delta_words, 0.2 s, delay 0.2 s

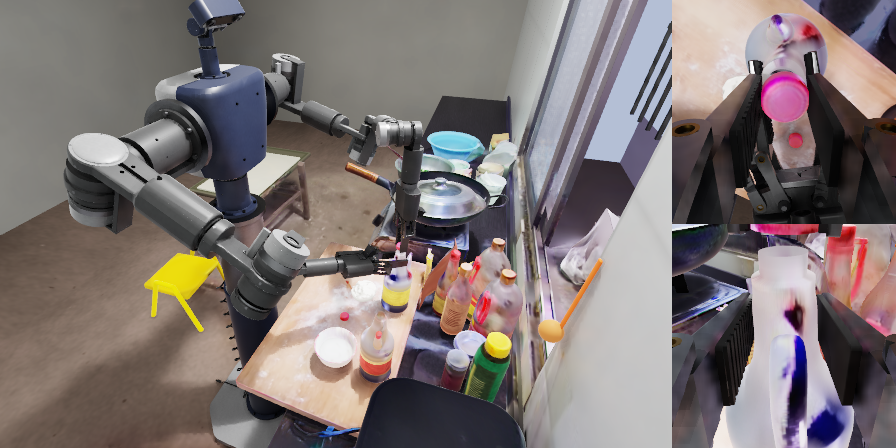R 190 703 846, 92 17 35, 35 1 -94, 32. L 190 649 846, 0 100 1, 22 1 -98, 25. Camera 920, 0 56 83, 100 0 0

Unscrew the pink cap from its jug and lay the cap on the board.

R open 24 L right 0 tipaway 0 close 25
